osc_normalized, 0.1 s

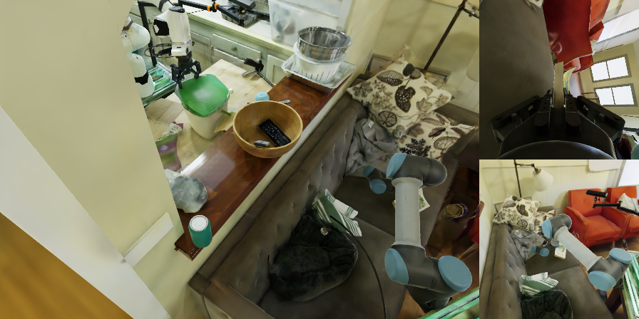R 461 -447 204, -66 -66 -36, -46 -3 89, 19. Camera -43 844 1726, 58 -24 -78, -38 -92 0

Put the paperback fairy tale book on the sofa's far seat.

[-0.001, 0.001, -0.039, 0.000, 0.000, 0.000, 1.00]
